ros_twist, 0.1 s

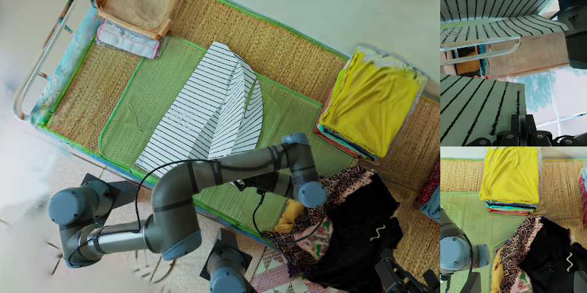R 339 -532 568, 49 -1 -87, 0 -100 1, 88. L 353 -115 217, -17 98 -6, -97 -16 18, 9. Camera 340 -108 1152, 7 4 -100, 45 -90 0

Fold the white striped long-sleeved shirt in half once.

right_twist: {linear: {x: 0.000, y: 0.000, z: 0.000}, angular: {x: 0.00, y: 0.00, z: 0.00}}
right_gripper: {position: 0.088}
left_twist: {linear: {x: -0.001, y: -0.029, z: -0.086}, angular: {x: 0.03, y: -0.01, z: 0.01}}
left_gripper: {position: 0.000}
